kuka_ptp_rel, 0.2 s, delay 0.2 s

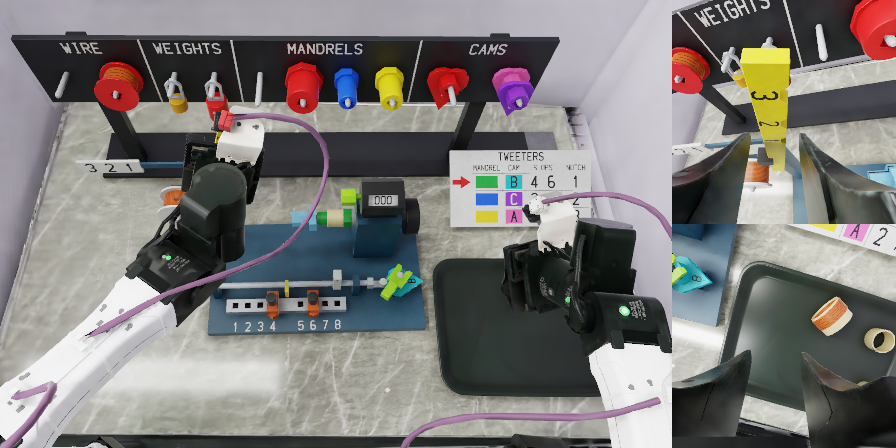R joints -6 61 58 -48 -13 -17, 268 -305 191, 62 17 -76, 27 -96 1, 47. L joints -35 84 71 0 -39 10, 419 146 315, 98 7 -17, 2 -95 -30, 46. Camera -24 5 951, 46 -3 -89, -2 -100 3

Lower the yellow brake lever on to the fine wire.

R: GRIP(45.5)
L: GRIP(1.9)
